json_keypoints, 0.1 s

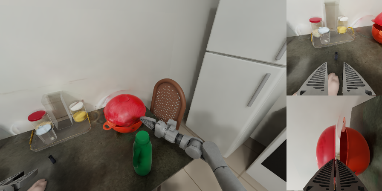R 600 30 152, 61 79 -1, 0 -1 -100, 3. L 289 522 130, 77 14 -62, 19 -98 3, 46. Base. Camera 48 24 679, 85 0 -53, 0 -100 0
{"right": {"points": [527.1, -65.4, 153.3, 600.5, 29.7, 163.8, 600.4, 29.5, 141.1]}, "left": {"points": [196.7, 505.7, 204.4, 295.6, 489.5, 130.5, 282.7, 554.5, 128.8]}, "base": [0.0, 0.0, 0.000]}

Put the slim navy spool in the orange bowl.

{"right": {"points": [527.2, -67.4, 156.9, 600.7, 27.4, 166.6, 600.7, 27.4, 146.6]}, "left": {"points": [196.8, 505.5, 204.4, 295.6, 489.3, 130.5, 282.8, 554.3, 128.8]}, "base": [-0.1, 0.0, 0.000]}
